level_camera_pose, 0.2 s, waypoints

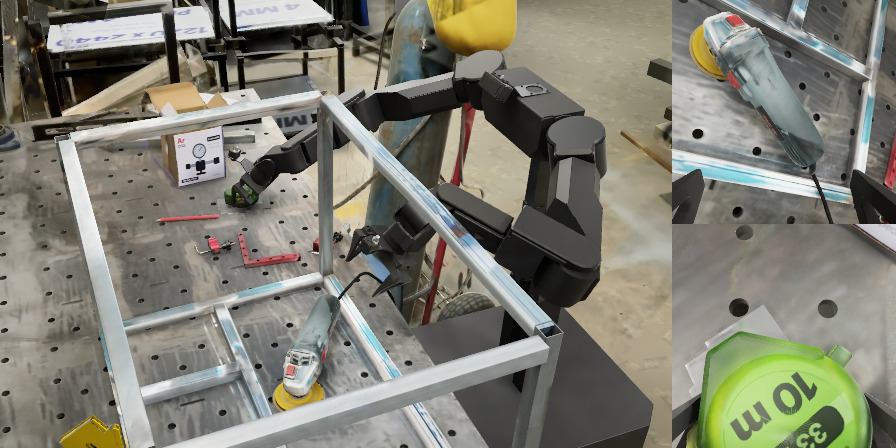R -255 1146 1819, -56 79 25, 41 0 91, 91. L 56 958 1223, -62 78 -6, -56 -39 73, 89. Camera 1175, 0 56 83, 100 0 0
R436787705444579525541500591091 L514739556438578494444461573089

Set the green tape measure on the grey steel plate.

R436787704444579525541500591050 L514739556438578494444461573090
